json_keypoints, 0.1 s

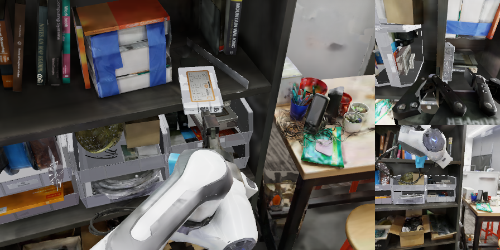R 496 -49 398, 83 55 -3, 2 3 100, 55. Camera -135 -309 1013, 67 33 -67, 44 -90 0
{"arm": {"points": [395.6, -114.6, 401.8, 494.9, -49.5, 360.4, 496.5, -47.6, 435.5]}}

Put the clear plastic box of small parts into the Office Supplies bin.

{"arm": {"points": [391.3, -113.1, 401.9, 492.9, -49.5, 364.1, 493.1, -49.1, 438.7]}}
